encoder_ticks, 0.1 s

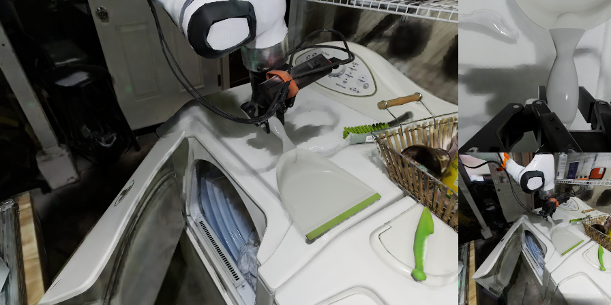R joints -18 21 7 -106 5 139 -99, 683 -128 100, 24 5 -97, -97 10 -24, 35. Camera 285 -541 450, 44 67 -61, 82 -57 -3
1841,2284,2125,846,2104,3635,926,35

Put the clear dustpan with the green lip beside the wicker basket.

1834,2321,2135,876,2119,3652,902,70
